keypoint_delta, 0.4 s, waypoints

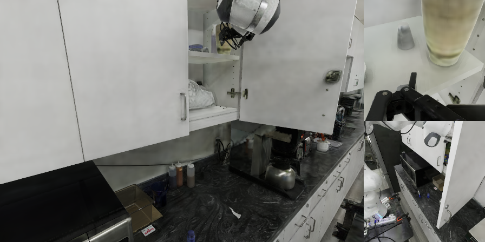R 234 -158 892, -14 39 91, 99 0 15, 88. Camera 685, -1 23 97, 100 2 0

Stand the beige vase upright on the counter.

R486513604506499505507499499
